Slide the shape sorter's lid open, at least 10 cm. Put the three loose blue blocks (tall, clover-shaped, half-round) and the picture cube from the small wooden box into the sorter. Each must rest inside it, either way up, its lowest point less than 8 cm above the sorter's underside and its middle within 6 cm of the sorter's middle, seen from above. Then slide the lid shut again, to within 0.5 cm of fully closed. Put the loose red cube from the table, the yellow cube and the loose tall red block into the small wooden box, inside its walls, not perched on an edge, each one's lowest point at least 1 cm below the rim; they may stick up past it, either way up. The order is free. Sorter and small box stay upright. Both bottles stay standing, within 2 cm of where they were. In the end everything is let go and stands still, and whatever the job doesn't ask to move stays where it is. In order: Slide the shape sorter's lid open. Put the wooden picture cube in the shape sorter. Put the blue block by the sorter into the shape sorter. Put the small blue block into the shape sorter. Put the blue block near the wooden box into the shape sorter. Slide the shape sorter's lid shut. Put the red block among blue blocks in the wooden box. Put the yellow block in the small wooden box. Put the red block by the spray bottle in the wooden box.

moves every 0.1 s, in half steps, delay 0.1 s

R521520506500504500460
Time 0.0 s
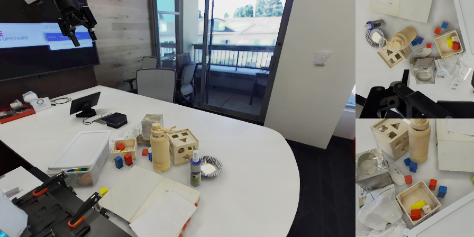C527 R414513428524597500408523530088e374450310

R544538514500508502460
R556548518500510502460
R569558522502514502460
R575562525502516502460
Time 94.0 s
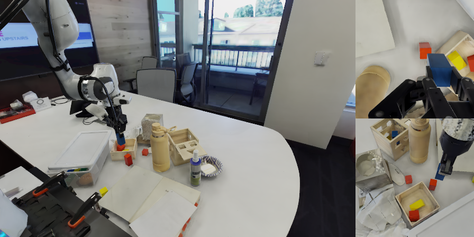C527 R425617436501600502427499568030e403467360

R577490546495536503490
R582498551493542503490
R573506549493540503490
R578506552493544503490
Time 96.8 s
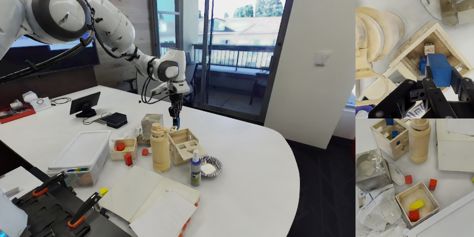C527 R495609455497600503538499593030e425493371

R530564503495516503490
R524556502497514504490
R520550502498512502490
R520544500498512502490
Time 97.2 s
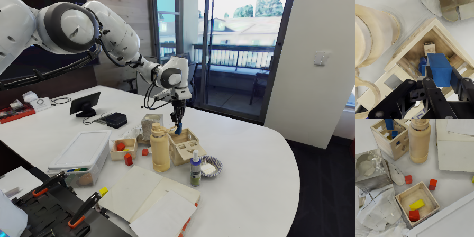C527 R497616455496600502542500591030e427500373

R520540502498510500490
R522538502498510500490
R522538502500510500490
R522538502500510500490
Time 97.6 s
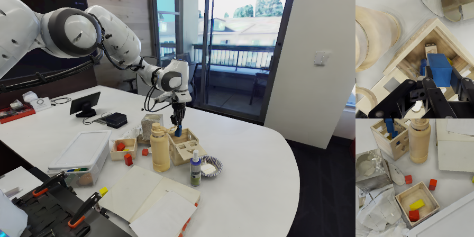C527 R497619455495600501543501591030e428502374

R522534500500510500490
R522528500500510500490
R520524502500510500490
R520520502500510500490
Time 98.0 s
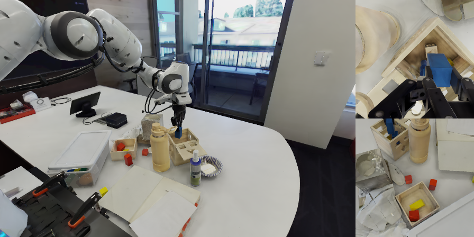C527 R498622455495600502543501590030e428504374

R516518503500506500490
R512512502
R504506503
hold
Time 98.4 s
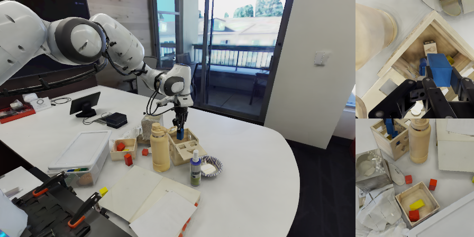C527 R500624455495600502546500589030e429506374

R498496500
R496494497
R497496495
R497498493
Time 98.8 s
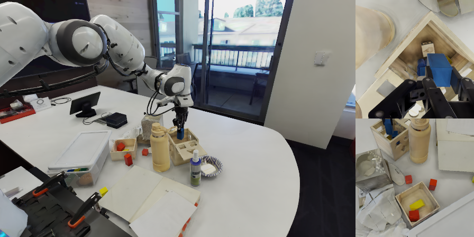C527 R500624456496600503547500588030e430507375

R497498493
R497498493
R497498495
R497496495
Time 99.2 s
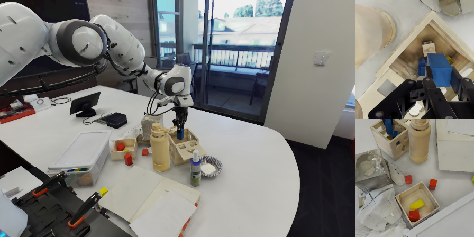C527 R500624456496600502546500589030e430507375

R498496498
R498496498
R498496498
R500526502500504500490
R499552506502506498490
R499554506502506498490
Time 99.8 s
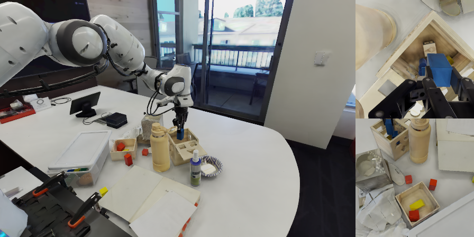C527 R500625455495600501547501588030e430508375

R503566509
R506566511
R510564514505502497490
R511556518507502497490
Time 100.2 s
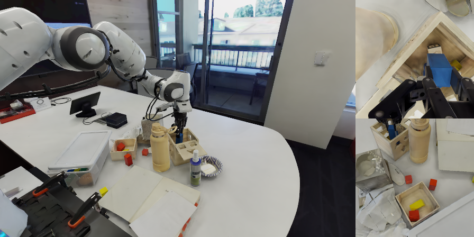C527 R498632454494600500548503587030e430511375

R513550519507500497490
R513542519507500497490
R511538516505500497490
R511534516505500497490
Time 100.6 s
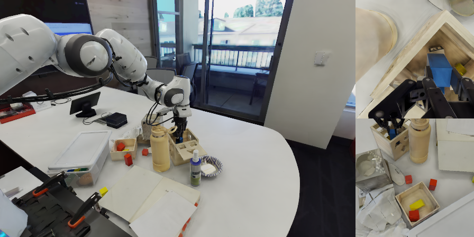C527 R498637454494600500549503587030e431515376

R509534516505500497490
R510534514505500497490
R510532514507500497490
R509526516507500497490
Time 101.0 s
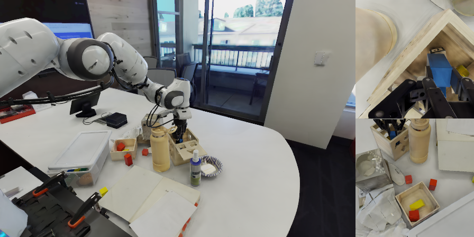C527 R498641454494600500548503587030e431517376

R511522516507500497490
R511516516507500497490
R511516516507500497490
R509514516505500497490
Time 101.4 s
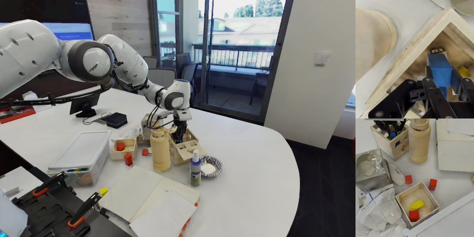C527 R498642454494600500549503587030e432518376

R509516516505500497490
R508514514
R505512509
R501506506
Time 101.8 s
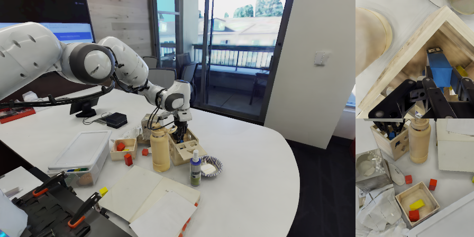C527 R499643455495600501549501587030e432520376

hold
R500496502
hold
hold
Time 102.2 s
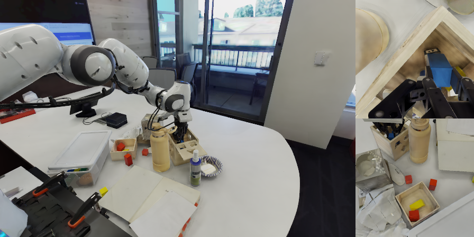C527 R500644456495600502549500587030e432521377

hold
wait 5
R498500498500500500514
R498500498500500500510
R499500496500500500510
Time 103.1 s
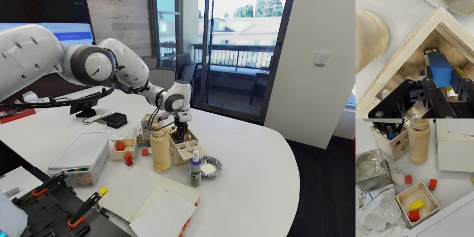C527 R500644456495600503549500587033e432521377

R499500496
R499500496
hold
hold
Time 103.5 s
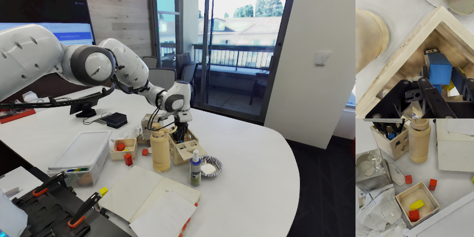C527 R500644456495600502549500587039e432521377

hold
hold
R500496500
R500496500
R495452495498494502500
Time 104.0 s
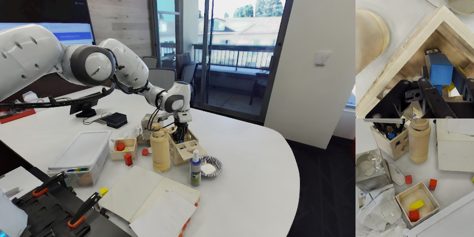C527 R500644455495600502549500587039e432520377

R492410490498490502500
R490386490497474504500
R488380486495462503500
R489394484495452503500
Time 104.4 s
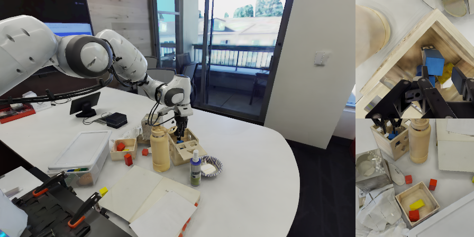C527 R500634457496600504542499591039e431514376

R491412484495448503500
R491426484495446503500
R495434485495444503500
R503438480495444503500
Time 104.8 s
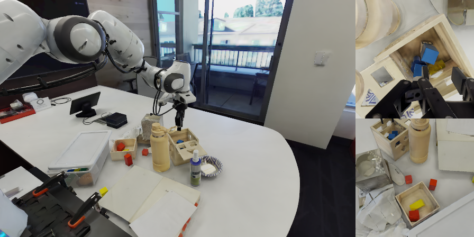C527 R499620456495600502518499598039e430505373

R508440475496444501500
R519468461498448502500
R522494453498452502500
R521514451497460504500
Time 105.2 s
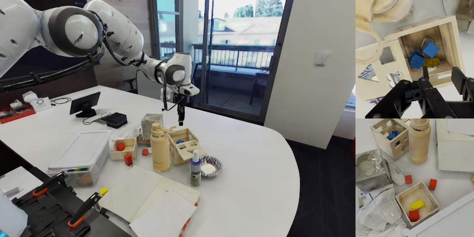C527 R501612454495600501490499600039e430500371

R517526462498468502500
R512528476498476500500
R510526490498482500500
R509526495498484498500
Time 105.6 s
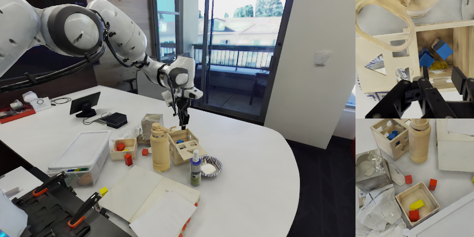C527 R503615448494600499475500597039e432500369

R513526498500486498500
R514528498500488498500
R516528499500490498500
R518526499500490498500
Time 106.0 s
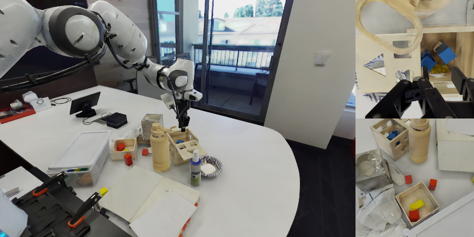C527 R502618447494600498469500595039e433500369

R518522501500492498500
R518516503
R517512505
R517508507
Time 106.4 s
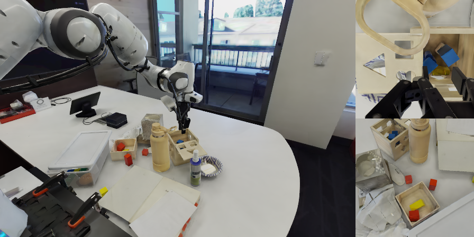C527 R502619446494600497466500594039e433501369

R517508507
R515508507
R513508506
R509506506
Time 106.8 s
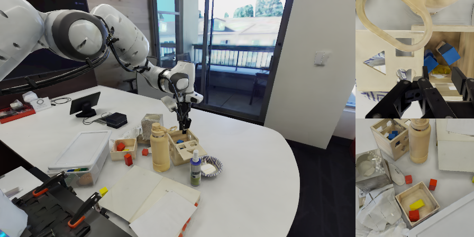C527 R503620446494600497464500593039e434502368

R505502505
R501500504
hold
R496496499
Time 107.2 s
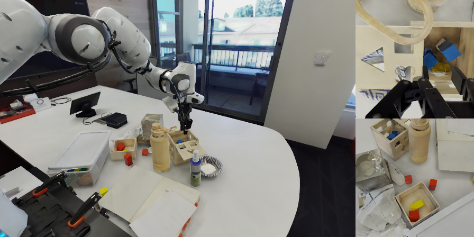C527 R505621447495600498464500593039e435504368

R496498497
R496498497
R496498497
R497498495
R497498495
R496498497
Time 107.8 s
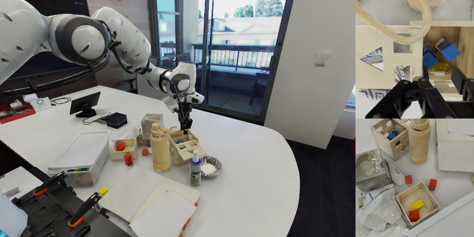C527 R505621448495600498465500593039e435504368

R506502468500500500461
R517504440500500500461
R520504430500500500464
R521512429500498500475
